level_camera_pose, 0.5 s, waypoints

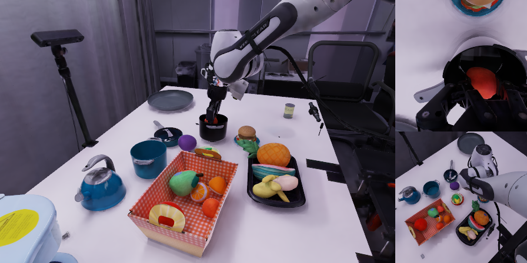R 53 426 812, -12 99 5, -32 1 -95, 41. Camera 494, 0 50 87, 100 1 0
R513606453488599505468501405041

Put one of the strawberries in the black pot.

R512606453484599505469500405000
